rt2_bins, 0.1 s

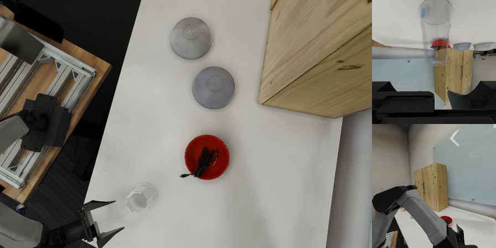R 369 -204 223, 80 55 -23, -56 83 0, 73. Camera 527 -3 916, -4 14 -99, 97 23 0

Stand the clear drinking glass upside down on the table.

0 128 128 128 128 128 128 0
